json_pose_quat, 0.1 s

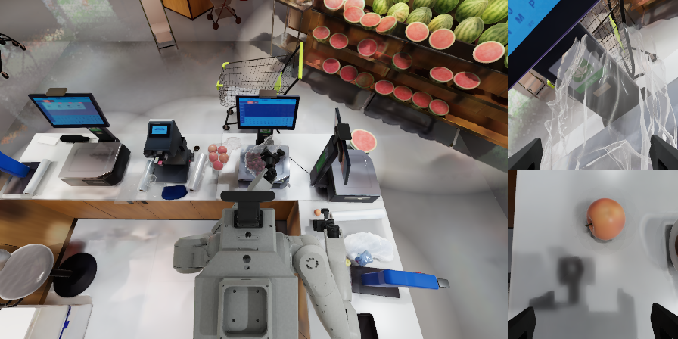R 255 -436 108, 48 2 -88, 3 -100 0, 79. L 678 -120 293, 97 -6 -24, -21 -74 -64, 73. Camera -111 -24 1471, 48 1 -88, 0 -100 -1
{"right": {"position": [0.255, -0.436, 0.108], "rotation": [0.005, -0.968, -0.013, -0.249], "gripper": 0.079}, "left": {"position": [0.678, -0.120, 0.293], "rotation": [0.199, -0.729, 0.301, -0.582], "gripper": 0.073}}

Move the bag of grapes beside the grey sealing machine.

{"right": {"position": [0.255, -0.435, 0.108]}, "left": {"position": [0.680, -0.131, 0.295], "rotation": [0.209, -0.728, 0.304, -0.578], "gripper": 0.074}}
